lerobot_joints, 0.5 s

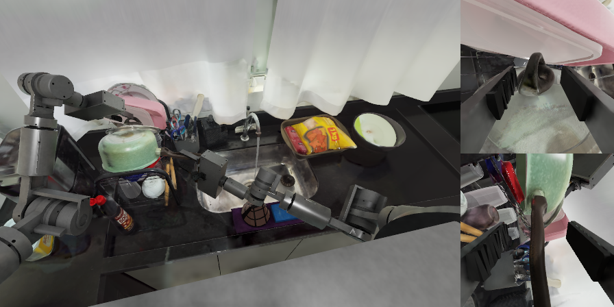R joints 121 -81 -132 -73 -25 7 -28, 570 55 243, 68 73 4, 16 -20 97, 60. L joints 31 88 -79 -71 -17 98 -19, 754 252 323, 41 -41 -81, -26 -91 33, 46. Torso joints 294. Base. Head -11 52. Camera 61 -12 892, 61 -13 -78, -20 -98 0
{"right_j1.pos": 120.6, "right_j2.pos": -80.6, "right_j3.pos": -131.6, "right_j4.pos": -72.6, "right_j5.pos": -25.3, "right_j6.pos": 6.7, "right_j7.pos": -28.4, "right_grip.pos": 62, "left_j1.pos": 31.5, "left_j2.pos": 88.2, "left_j3.pos": -79.3, "left_j4.pos": -71.3, "left_j5.pos": -16.5, "left_j6.pos": 97.8, "left_j7.pos": -18.7, "left_grip.pos": 48, "t1.pos": 294.2, "forward.pos": 0.0, "left.pos": 0.0, "turn_left.pos": 0.0, "pan.pos": -11.4, "tilt.pos": 51.5}

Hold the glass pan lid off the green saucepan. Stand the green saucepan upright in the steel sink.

{"right_j1.pos": 121.7, "right_j2.pos": -81.7, "right_j3.pos": -131.6, "right_j4.pos": -70.4, "right_j5.pos": -25.6, "right_j6.pos": 5.9, "right_j7.pos": -28.4, "right_grip.pos": 62, "left_j1.pos": 31.7, "left_j2.pos": 88.4, "left_j3.pos": -79.1, "left_j4.pos": -70.0, "left_j5.pos": -16.4, "left_j6.pos": 96.2, "left_j7.pos": -18.4, "left_grip.pos": 48, "t1.pos": 294.2, "forward.pos": 0.0, "left.pos": 0.0, "turn_left.pos": 0.0, "pan.pos": -11.4, "tilt.pos": 51.5}
